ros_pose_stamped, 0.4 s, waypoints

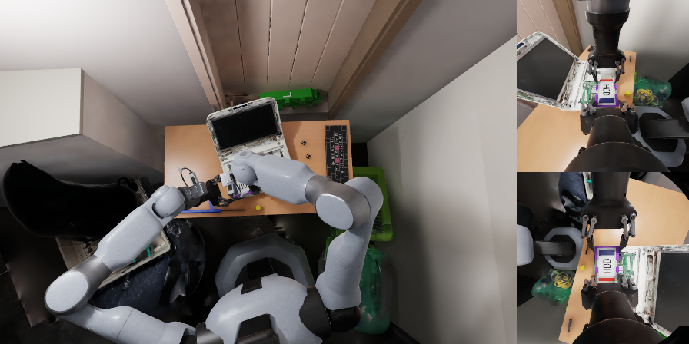R 424 -96 81, -3 0 -100, 100 3 -3, 60. L 422 -21 84, -1 -66 -75, -100 -3 4, 71. Camera 284 -81 1363, 13 -4 -99, -31 -95 0
right_pose: {position: {x: 0.4236, y: -0.0964, z: 0.0807}, orientation: {x: -0.695, y: -0.719, z: 0.013, w: 0.010}}
right_gripper: {position: 0.0596}
left_pose: {position: {x: 0.4222, y: -0.0214, z: 0.0837}, orientation: {x: 0.677, y: -0.648, z: 0.238, w: 0.257}}
left_gripper: {position: 0.0715}

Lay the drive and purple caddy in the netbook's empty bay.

right_pose: {position: {x: 0.4208, y: -0.0957, z: 0.0800}, orientation: {x: -0.694, y: -0.719, z: 0.014, w: 0.013}}
right_gripper: {position: 0.0188}
left_pose: {position: {x: 0.4236, y: -0.0214, z: 0.0836}, orientation: {x: 0.680, y: -0.646, z: 0.235, w: 0.256}}
left_gripper: {position: 0.0862}
